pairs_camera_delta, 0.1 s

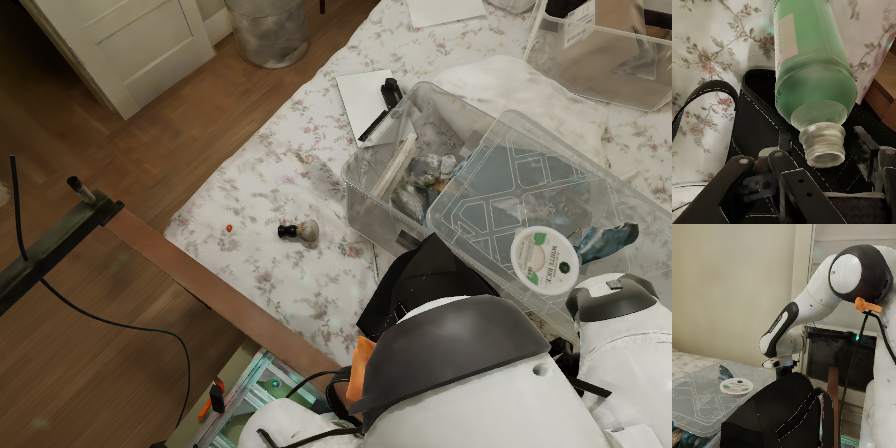R 363 301 722, -36 42 83, -36 76 -54, 48. Camera 965, 0 -42 -91

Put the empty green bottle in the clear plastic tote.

position x=+0 y=+0 z=-3 rotation rx=-0.1 ry=+0.0 rz=+0.0 grip=-1
